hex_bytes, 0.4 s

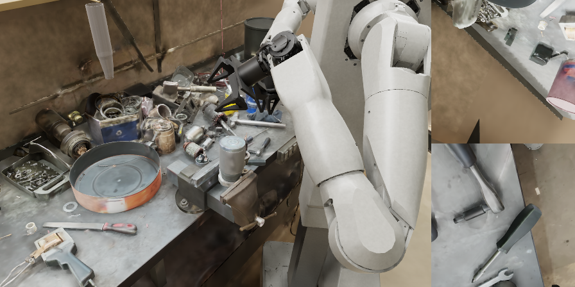R 193 646 1104, 1 97 -26, 57 -22 -79, 42. L 0 403 771, -79 61 12, 21 44 -87, 89. Camera 833, 0 59 81, 100 0 0

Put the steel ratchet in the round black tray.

8AA7D08FE7386FE4AC87E80080080080080080002E
